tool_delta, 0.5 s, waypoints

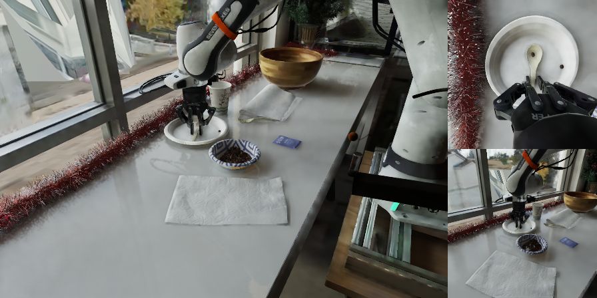R -93 471 904, 0 100 0, 99 0 -16, 25. Camera 489, 0 51 86, 100 0 0

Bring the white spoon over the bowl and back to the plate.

R500499499500500500475
